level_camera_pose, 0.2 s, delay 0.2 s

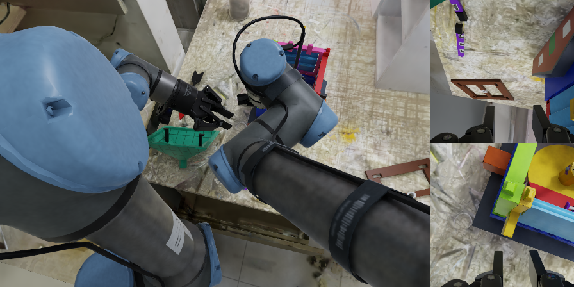R 50 665 402, 7 95 32, 100 -9 4, 22. L -53 673 362, 76 62 -19, 12 15 98, 32. Camera 885, -12 91 40, 99 13 0
R512666350507595532600491504022 L487668340576562481512515598032

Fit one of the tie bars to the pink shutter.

R513664347505594535596485525022 L489673336570570484509514599033
